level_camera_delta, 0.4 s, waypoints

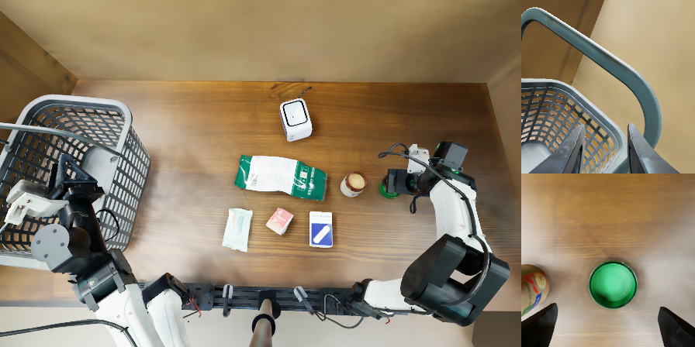R 408 802 266, 3 94 33, 100 0 -9, 89. L -402 512 210, -44 -9 89, 80 -48 35, 33. Camera 898, -1 94 35, 100 1 0

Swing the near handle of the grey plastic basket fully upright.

R500500500500500500501 L438512411468467478501
